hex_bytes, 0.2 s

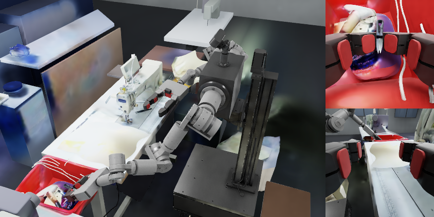R -62 1098 1586, -60 18 -78, -80 0 61, 106. L -488 1291 1105, -65 65 39, 51 -1 86, 2. Camera 1363, 0 56 83, 100 0 0

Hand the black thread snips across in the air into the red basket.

8008008008008008000058227FA7EA7F482E806919
